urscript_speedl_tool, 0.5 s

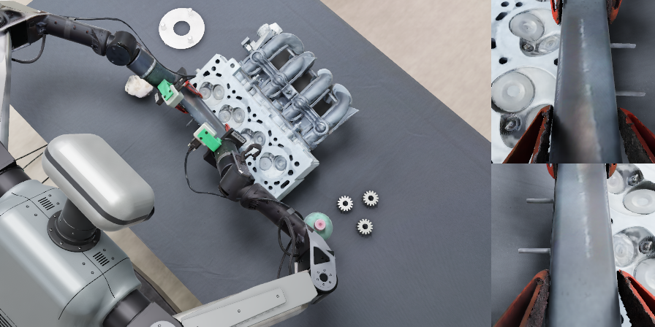R -55 1300 429, -19 66 73, 70 -43 57, 50. L -133 1300 524, 69 62 -37, -70 42 -58, 50. Camera 1424, 1 96 26, 100 -1 0

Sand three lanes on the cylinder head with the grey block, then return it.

speedl(in_tool([-0.043, 0.000, -0.038, 0.00, 0.00, 0.00]), a=5) # right
rq_move(232) # right
speedl(in_tool([0.041, 0.000, 0.039, 0.00, 0.00, 0.01]), a=5) # left
rq_move(235) # left
